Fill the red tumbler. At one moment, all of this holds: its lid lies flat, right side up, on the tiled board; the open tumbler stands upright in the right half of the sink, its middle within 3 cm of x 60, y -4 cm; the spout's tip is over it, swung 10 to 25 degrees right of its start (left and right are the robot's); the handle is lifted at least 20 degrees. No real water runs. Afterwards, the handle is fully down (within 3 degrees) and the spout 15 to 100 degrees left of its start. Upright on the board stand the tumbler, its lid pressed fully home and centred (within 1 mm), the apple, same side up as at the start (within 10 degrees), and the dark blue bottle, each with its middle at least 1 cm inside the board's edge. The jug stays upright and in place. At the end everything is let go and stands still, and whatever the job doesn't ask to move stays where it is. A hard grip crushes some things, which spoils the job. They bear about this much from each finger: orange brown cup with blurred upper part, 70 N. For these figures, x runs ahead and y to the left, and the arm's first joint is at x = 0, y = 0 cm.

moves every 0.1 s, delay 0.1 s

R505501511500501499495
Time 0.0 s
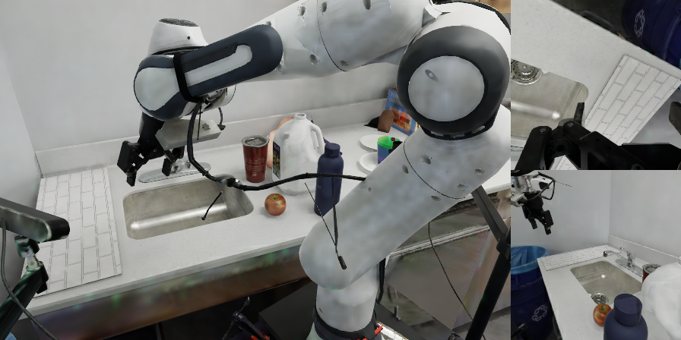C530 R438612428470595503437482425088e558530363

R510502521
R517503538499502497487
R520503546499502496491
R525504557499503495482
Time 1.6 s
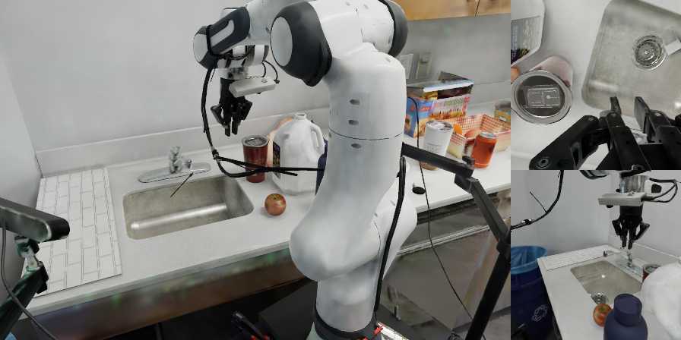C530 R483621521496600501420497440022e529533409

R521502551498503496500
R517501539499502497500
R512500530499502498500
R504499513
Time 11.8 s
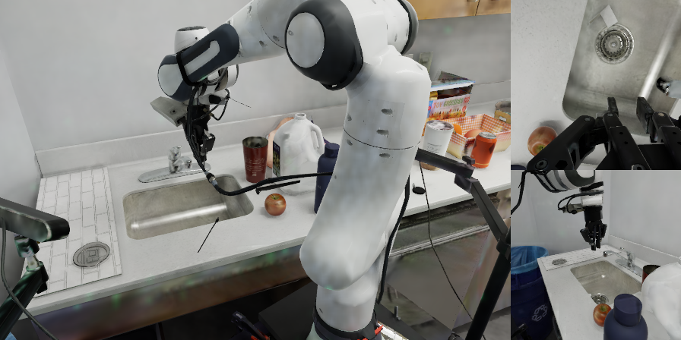C530 R463627490497600507445492583027e534528394

R546498543501520501500
R545499544501519501500
R544499543501519501500
R543498542500519501500
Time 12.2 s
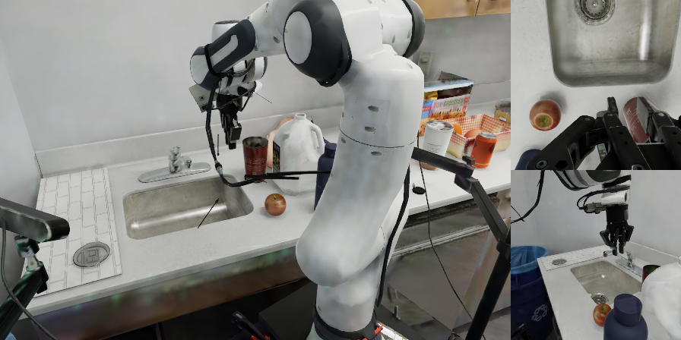C530 R484626508499600510472490596027e535529398

R537498537500517501500
R531498532500514501500
R520499521500510501500
R516500515500507501500
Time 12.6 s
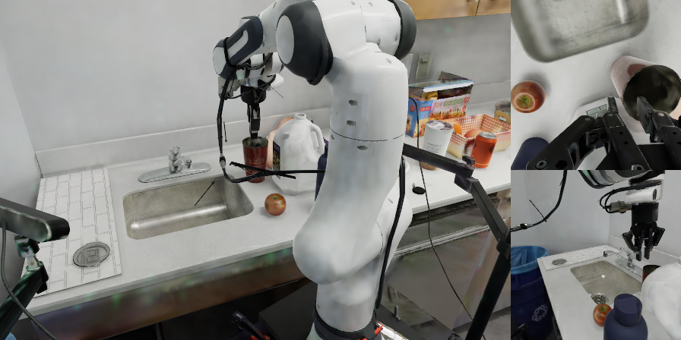C530 R498625522500599510493490599027e533530403

R507500507500504501500
R501500502
R497500499
hold
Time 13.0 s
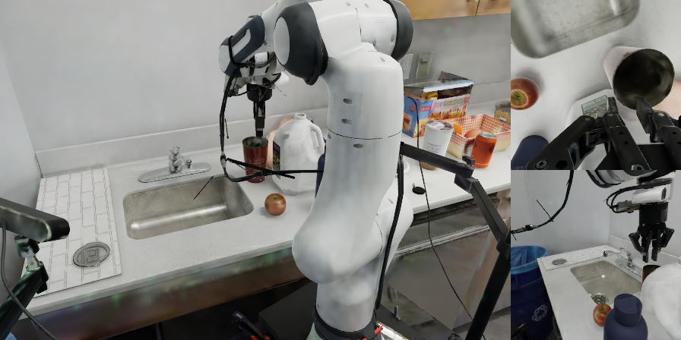C530 R500625523500599510496490599027e533531405

hold
hold
R497510500
R495519500
R494526501
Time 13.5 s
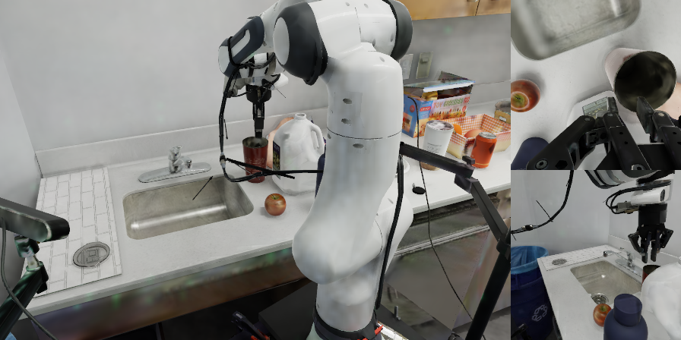C530 R499629523499599510496490599027e532531406

R495526501
R497523500
R498522500
R499518501
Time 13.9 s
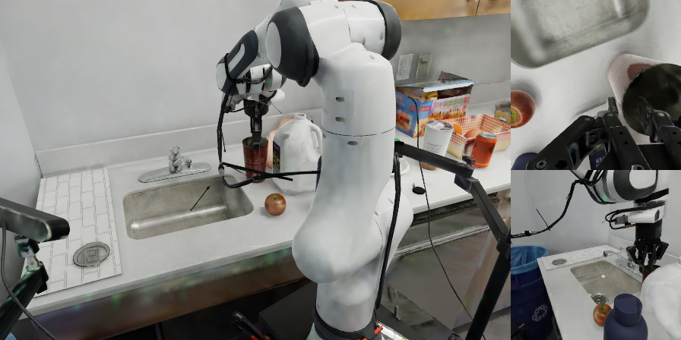C530 R498639523500599510497490599027e529532409

R499514501
R499507500500499500473
R499503500500499500473
R500500500500500500476
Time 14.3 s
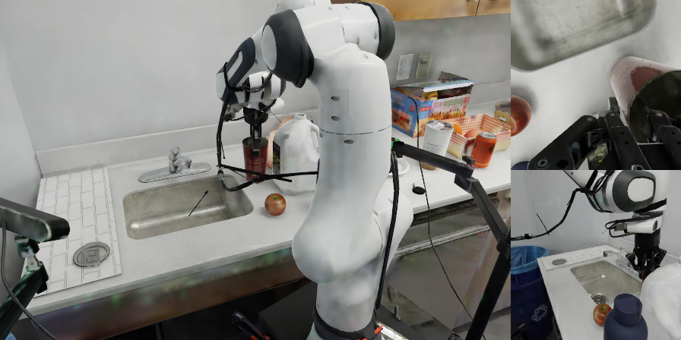C530 R497643523500599510496490599015e528533410

R500500500500500500486
R500500500500500500495
R500500500500500500495
R500494500500500500495
R500487500
R500482500
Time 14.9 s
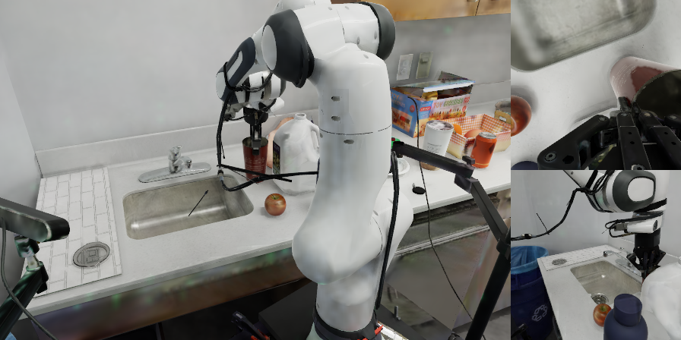C530 R497641523499600510496490599005e528533410

R500481500
R501490500
R501496501
hold
